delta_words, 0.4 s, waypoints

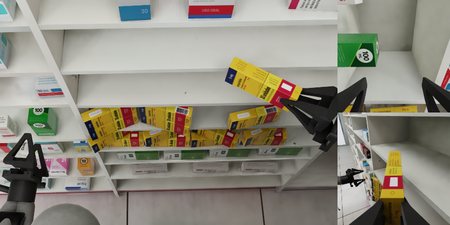R 197 622 299, -88 7 48, 48 -1 88, 16. L -309 899 314, 6 -1 100, 0 -100 -1, 70. Camera 810, 0 92 40, 100 0 0

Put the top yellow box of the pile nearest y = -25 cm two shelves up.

R left 1 up 3 away 1 tipaway 0 close 6 L right 0 close 1
